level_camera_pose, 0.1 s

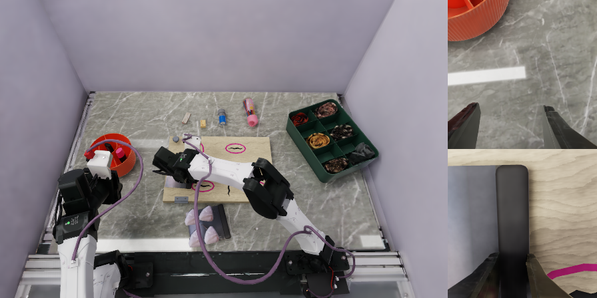R -94 930 473, 6 79 61, 100 0 -9, 20. L -313 800 369, 7 54 84, 100 0 -8, 42. Camera 972, 3 85 53, 100 -3 0
R476732368506579561600500491020 L422700342507554584600500492042

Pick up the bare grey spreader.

R476732368506579561600500491000 L422700342507554584600500492044
